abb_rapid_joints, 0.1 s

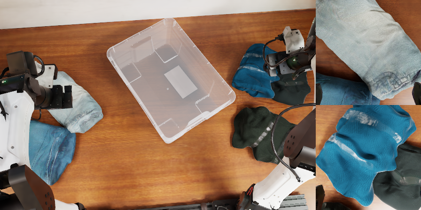R joints -25 113 100 -59 -10 -29, 426 -410 154, 35 4 -94, 9 -100 0, 95. L joints 11 95 79 -57 3 11, 366 312 148, 28 0 -96, -1 -100 0, 94. Camera 39 20 903, 35 -3 -94, -8 -100 0
T_ROB_R: MoveAbsJ [-24.7,112.8,100.4,-59.2,-10.4,-28.5], vmax, fine, tool0;
T_ROB_R: g_MoveTo 95.2;
T_ROB_L: MoveAbsJ [10.9,95.3,79.4,-56.5,3.2,10.9], vmax, fine, tool0;
T_ROB_L: g_MoveTo 94.3;

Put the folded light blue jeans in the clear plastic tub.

T_ROB_L: MoveAbsJ [10.6,98.9,74.7,-48.2,3.2,11.0], vmax, fine, tool0;
T_ROB_L: g_MoveTo 94.8;
